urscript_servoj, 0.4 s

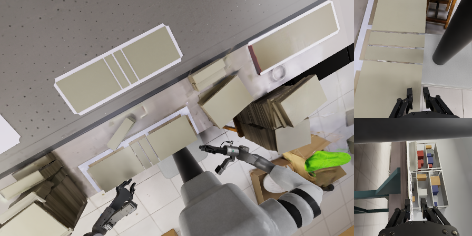R joints -52 37 -19 -92 -95 -10 -60, 116 -112 13, 61 79 0, 0 -1 100, 19. L joints -61 114 106 -125 -28 -9 -43, 169 278 68, 12 -63 -77, -98 -18 -1, 20. Camera 522 8 810, -23 -9 -97, -44 -88 19
servoj([-0.8990, 0.6393, -0.3331, -1.6008, -1.6662, -0.1786, -1.0504]) # right
rq_move(189) # right
servoj([-1.0640, 1.9844, 1.8485, -2.1884, -0.4966, -0.1594, -0.7552]) # left
rq_move(184) # left

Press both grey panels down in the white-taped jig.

halt
